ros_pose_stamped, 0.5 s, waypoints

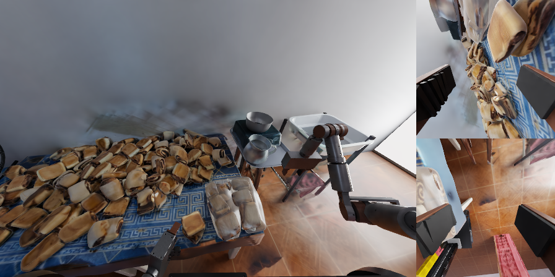R 590 -457 213, 4 0 -100, -3 -100 0, 72. L 336 138 145, 86 -26 -43, -37 24 -90, 72. Base. Camera 150 -1 814, 77 -1 -63, -1 -100 0
right_pose: {position: {x: 0.5897, y: -0.4569, z: 0.2132}, orientation: {x: 1.000, y: -0.015, z: 0.020, w: 0.001}}
right_gripper: {position: 0.0720}
left_pose: {position: {x: 0.3356, y: 0.1375, z: 0.1448}, orientation: {x: -0.462, y: 0.709, z: -0.409, w: 0.342}}
left_gripper: {position: 0.0718}
base: {forward: 0.0000, left: 0.0000, turn_left: 0.000}

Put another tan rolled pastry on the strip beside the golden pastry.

right_pose: {position: {x: 0.5896, y: -0.4567, z: 0.2130}, orientation: {x: 1.000, y: -0.014, z: 0.020, w: 0.001}}
left_pose: {position: {x: 0.5133, y: 0.1900, z: 0.1405}, orientation: {x: -0.442, y: 0.797, z: -0.239, w: 0.334}}
left_gripper: {position: 0.0717}
base: {forward: 0.0000, left: 0.0000, turn_left: 0.001}
